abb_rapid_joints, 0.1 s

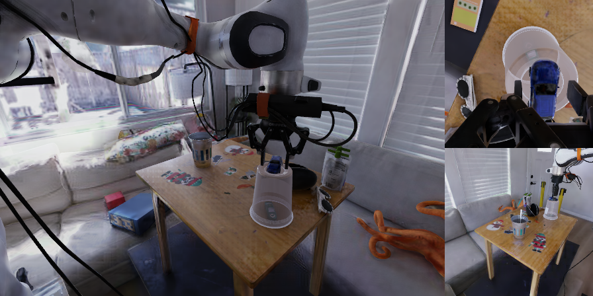R joints 0 5 -21 -97 2 102 -44, 552 -207 156, -1 0 -100, -41 91 0, 54. Camera 126 -458 399, 65 66 -39, 71 -71 -2
MoveAbsJ [-0.3,5.1,-20.9,-97.0,1.6,102.0,-44.2], vmax, fine, tool0;
g_MoveTo 54.1;

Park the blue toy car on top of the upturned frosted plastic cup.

MoveAbsJ [-0.4,4.6,-21.0,-97.1,1.9,101.9,-44.4], vmax, fine, tool0;
g_MoveTo 54.0;
